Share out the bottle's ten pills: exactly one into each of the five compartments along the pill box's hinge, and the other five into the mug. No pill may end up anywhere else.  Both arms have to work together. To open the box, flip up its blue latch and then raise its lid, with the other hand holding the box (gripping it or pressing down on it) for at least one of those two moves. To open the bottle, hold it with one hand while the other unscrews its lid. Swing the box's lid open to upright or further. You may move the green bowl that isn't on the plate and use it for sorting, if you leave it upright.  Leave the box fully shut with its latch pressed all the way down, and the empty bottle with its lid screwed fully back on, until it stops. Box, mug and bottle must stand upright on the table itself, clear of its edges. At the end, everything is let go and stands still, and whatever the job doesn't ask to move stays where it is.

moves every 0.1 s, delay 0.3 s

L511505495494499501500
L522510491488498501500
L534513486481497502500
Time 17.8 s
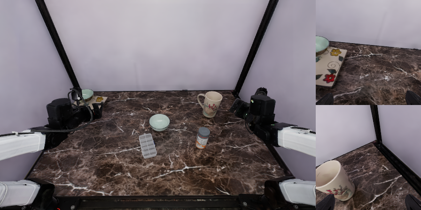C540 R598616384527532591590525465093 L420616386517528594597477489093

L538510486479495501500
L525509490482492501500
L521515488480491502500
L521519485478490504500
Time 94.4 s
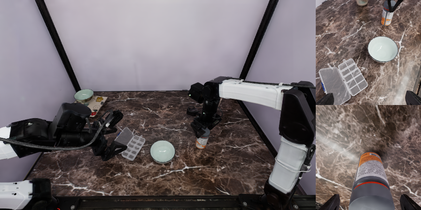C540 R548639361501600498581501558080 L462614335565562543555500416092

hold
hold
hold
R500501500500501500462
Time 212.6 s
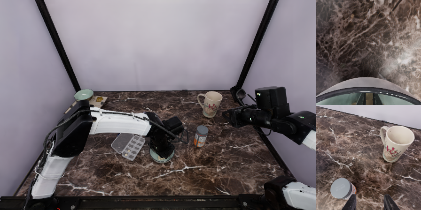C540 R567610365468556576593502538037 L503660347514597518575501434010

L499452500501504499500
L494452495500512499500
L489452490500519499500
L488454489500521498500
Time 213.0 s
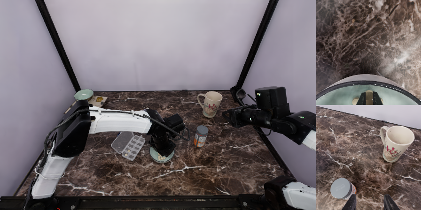C540 R567610365468556576593502538037 L503656348514597518574502433010

L490453489501521496500
L493461492501515495500
L496471494501510496500
L497479495500505496500
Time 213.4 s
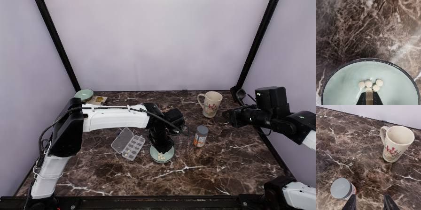C540 R567610365468556576593502538037 L501649346513598515563503423010

L497483496500502497500
L498483497501501496500
L498483498501500496500
L498484498501500496500
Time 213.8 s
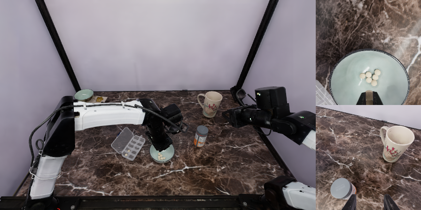C540 R567610365468556576593502538037 L500645345515598513555503417010

L500487499501500497500
L500494500
hold
L500504500
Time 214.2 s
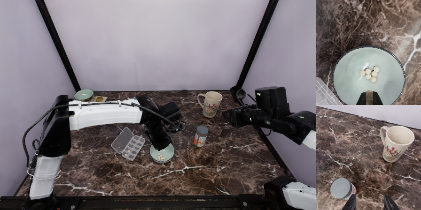C540 R567610365468556576593502538037 L500641345518597514555502416010

L500504500
L500504500
L500504500
L500504500
L500504500
L500504500
L500504500
L500504500
L500504500
L500504500
L500503500
L500503500
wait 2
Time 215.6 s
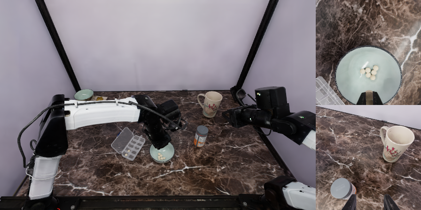C540 R567610365468556576593502538037 L500640345519597514555502416010

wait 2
L503511502
L506522505
L507531506
L508534507
L508527507
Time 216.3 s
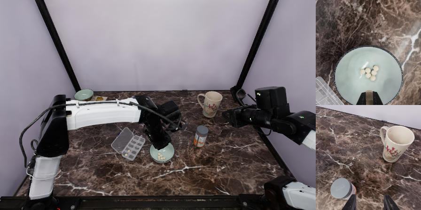C540 R567610365468556576593502538037 L500641345518597514555502416010

L509518507501500496500
L509513506502500495500
L507512505501501496500
L506510503501501497500
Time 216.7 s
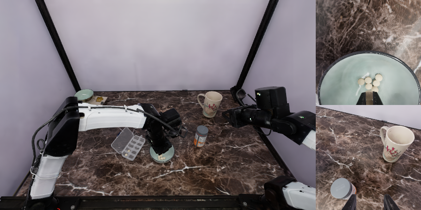C540 R567610365468556576593502538037 L500651345515598513555502417010

L506509503501501497500
L505509502
L504510502
L504511502
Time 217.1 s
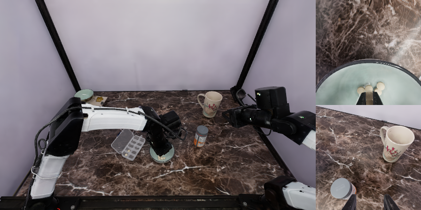C540 R567610365468556576593502538037 L501654346516598513555502417010

L504508502
L504505502
L504502502
L504501502
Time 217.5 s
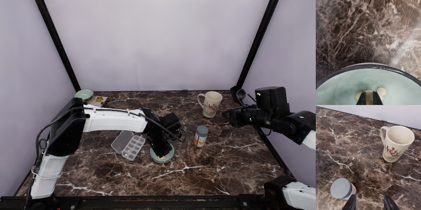C540 R567610365468556576593502538037 L501657346517598514555502417010

L503502502
L503502502
L503502501
L502501500
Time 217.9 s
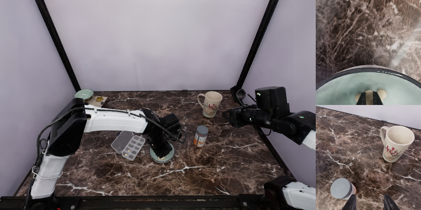C540 R567610365468556576593502538037 L501657346517598514555502417010

hold
hold
hold
hold
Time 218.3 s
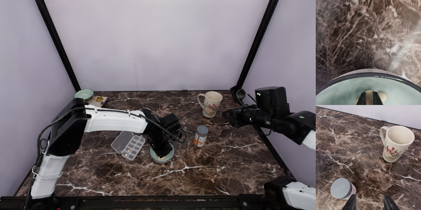C540 R567610365468556576593502538037 L502658347519597514555502416010

L499500500500500500507
L499500500500500501507
L500500500500500500506
hold
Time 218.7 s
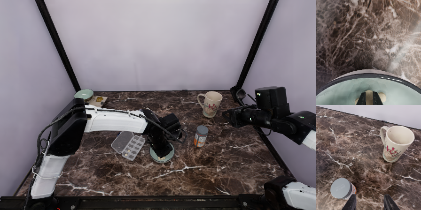C540 R567610365468556576593502538037 L502658347519597514555501416011

hold
hold
L500491500
L500483500
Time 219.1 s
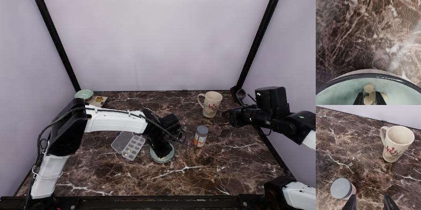C540 R567610365468556576593502538037 L502658347519597514555501416017

L500474500
L501465500
L500458499
L496456496
L491458493
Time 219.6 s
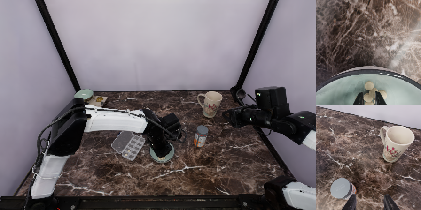C540 R567610365468556576593502538037 L502657347518597513555502416017

L490457493
L494460495502499497500
L497466497502499496500
L500473498502499497500
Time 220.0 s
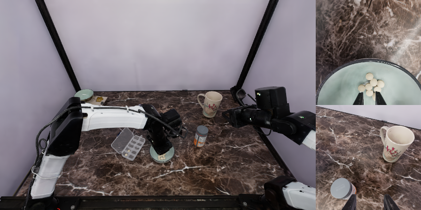C540 R567610365468556576593502538037 L501652346516598512554502416017

L501476499502499497500
L501476499502499496500
L502476499502499496500
L502478499502499496500
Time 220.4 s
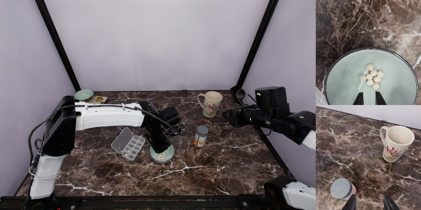C540 R567610365468556576593502538037 L499648345515598512554502416017

L503482500502499497500
L502491499
hold
L499505498
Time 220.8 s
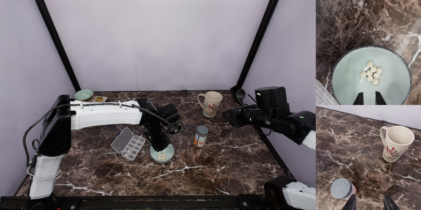C540 R567610365468556576593502538037 L499643345518598513555501416017

L499506499
L499505500
L499505500
L499505500
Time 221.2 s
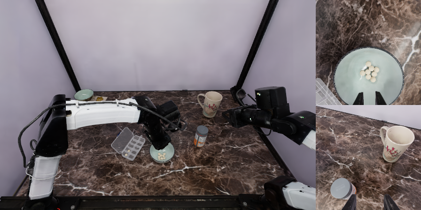C540 R567610365468556576593502538037 L500641345519597514555501417017

L499505500
L499505500
L499505500
L499505500
L499505500
L499505500
L499505500
L499504500
L500503500
L501503500
L501502501
L504508503504501494500
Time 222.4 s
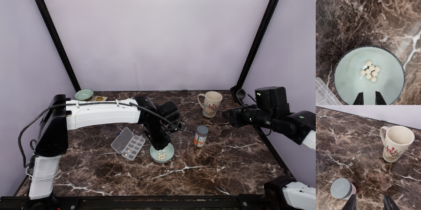C540 R567610365468556576593502538037 L500642345519597514555501417017

L507512505508502487500
L510518508511503482500
L520506513514503475500
L530484518514503475500
L531482519512502478500
L527485517509502484500
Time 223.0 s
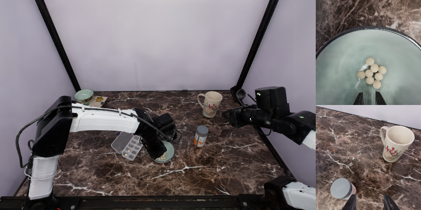C540 R567610365468556576593502538037 L495655343518597514555502416017

L518494513507502489500
L513493510505501492500
L511496509504501494500
L508499508503501496500
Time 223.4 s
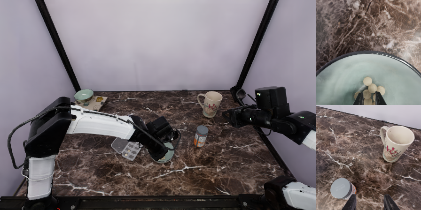C540 R567610365468556576593502538037 L501657346533592522554500416017

L506503507503501497500
L504505506502501498500
L503506506502501498500
L504505506502501498500
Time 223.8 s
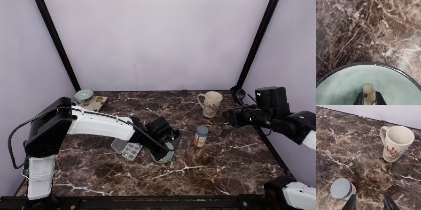C540 R567610365468556576593502538037 L503657347537590524554500416017

L504504506502501497500
L503505505502501498500
L502504505
L502503504
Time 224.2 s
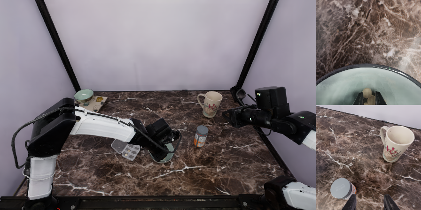C540 R567610365468556576593502538037 L503659347537590524554500416017

L501503504
L500502504
L500502504
L500501504
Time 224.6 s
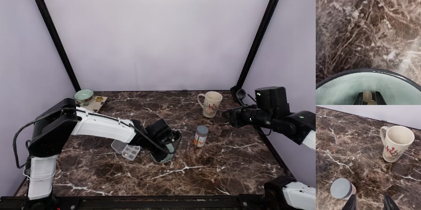C540 R567610365468556576593502538037 L504660347538589525554500416017

L500502504
L500502503
L500502502
hold
L499502500
